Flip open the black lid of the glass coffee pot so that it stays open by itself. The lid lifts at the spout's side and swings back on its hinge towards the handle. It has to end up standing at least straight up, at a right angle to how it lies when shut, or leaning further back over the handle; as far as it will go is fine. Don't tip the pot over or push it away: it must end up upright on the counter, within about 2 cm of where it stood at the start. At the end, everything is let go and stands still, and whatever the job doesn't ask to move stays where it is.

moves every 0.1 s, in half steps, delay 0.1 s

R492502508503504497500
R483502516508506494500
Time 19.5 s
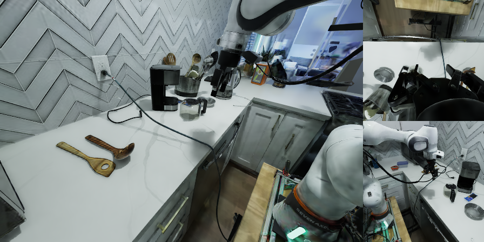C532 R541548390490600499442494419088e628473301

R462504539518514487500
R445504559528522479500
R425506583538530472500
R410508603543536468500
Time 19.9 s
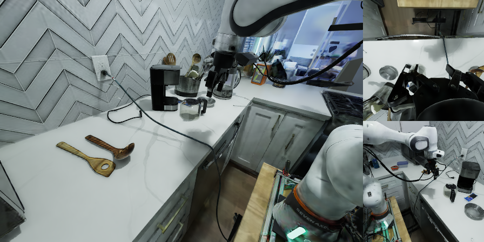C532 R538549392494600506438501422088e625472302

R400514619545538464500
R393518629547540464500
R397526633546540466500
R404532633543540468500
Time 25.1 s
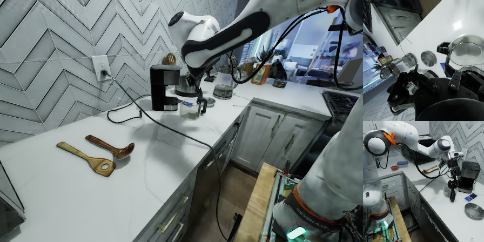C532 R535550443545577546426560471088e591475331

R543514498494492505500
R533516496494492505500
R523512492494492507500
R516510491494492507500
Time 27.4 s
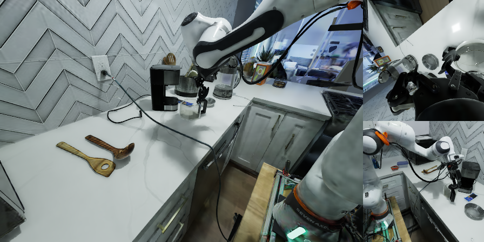C532 R543552443541579545425558466088e596473328

R497498503
R497498503
R497496503
R497498503
hold
R490480493
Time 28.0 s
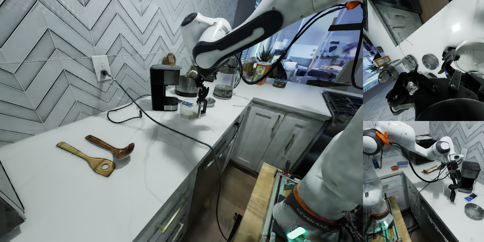C532 R542552443541579545425558466088e596474328

R484462483
R477424473
R477394462
R481390458
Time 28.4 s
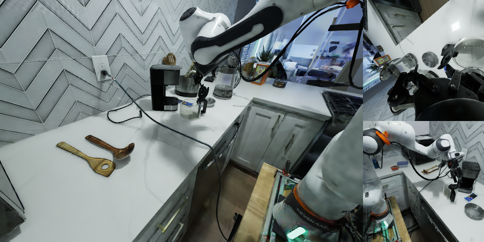C532 R539547443540580546425557467088e596474328

R487398460
R497434469
R505466476
R509488481498502495500
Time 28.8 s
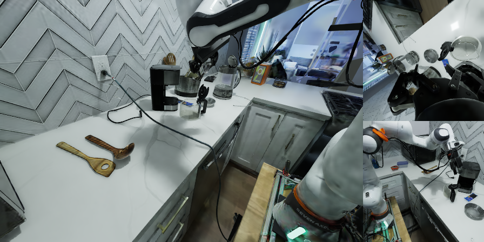C532 R536533440539580546425557467088e596473326

R510496483498502495500
R510496483
R508496483
R507494486
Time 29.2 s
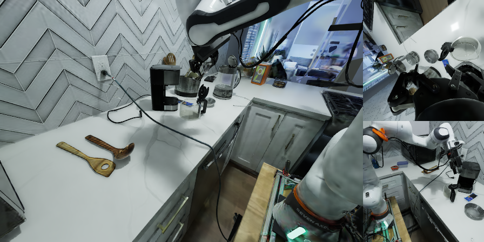C532 R536533439540579545425557467088e596473326

R505494491
R505494496
R504494498
R504496498
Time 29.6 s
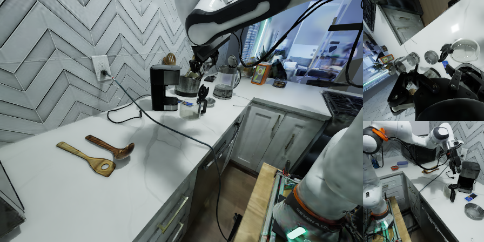C532 R537533438541579545425558467088e596473325

hold
hold
hold
hold
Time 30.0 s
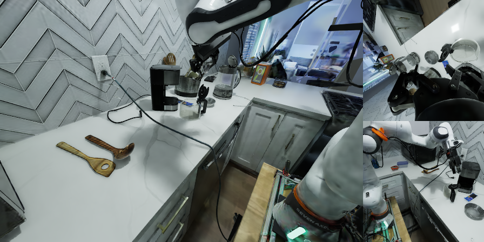C532 R537532437541579545425558467088e597473325

hold
hold
hold
hold
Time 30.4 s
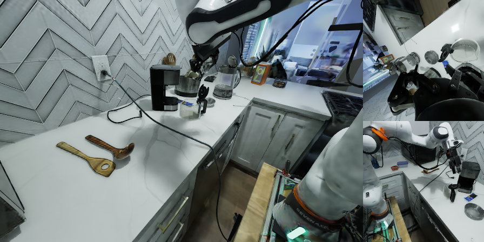C532 R537532437541579545425558467088e597473325

hold
hold
hold
hold
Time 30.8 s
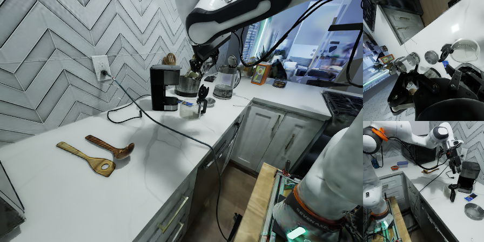C532 R537532437542579545426558467088e597473325

hold
hold
hold
hold
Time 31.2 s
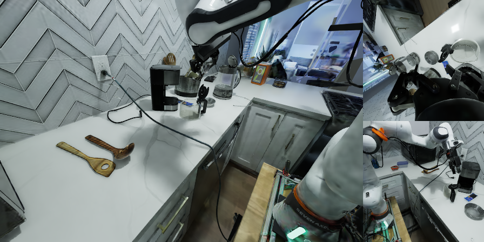C532 R537532437542579545426558467088e597473325

done
